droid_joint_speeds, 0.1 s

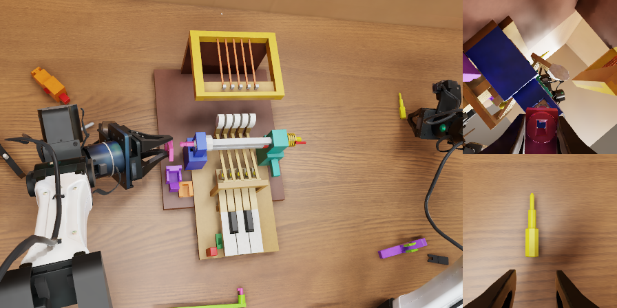R joints -29 124 87 -27 -13 -24, 463 -468 56, 50 -3 -86, -4 -100 1, 33. L joints 10 101 53 -15 68 -74, 363 151 137, 32 -89 -33, 76 3 65, 24. Camera 140 206 860, 27 -23 -93, -6 -97 23

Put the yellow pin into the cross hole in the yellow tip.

[0.00, 0.01, 0.01, 0.00, 0.00, 0.00, 0.65, 0.00, 0.00, 0.00, 0.00, 0.00, -0.01, 1.00]
